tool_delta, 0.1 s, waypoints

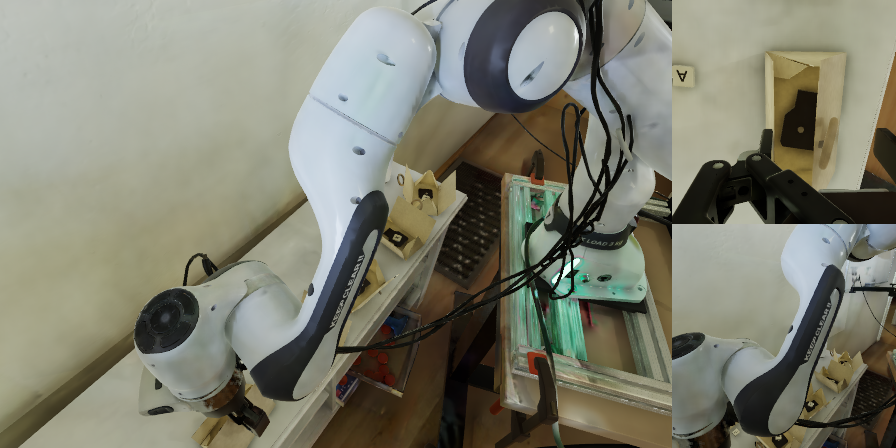R -170 695 184, 0 100 0, 86 0 -52, 76. Camera 764, 0 75 66, 100 0 0

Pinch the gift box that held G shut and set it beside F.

R500500499500500499441
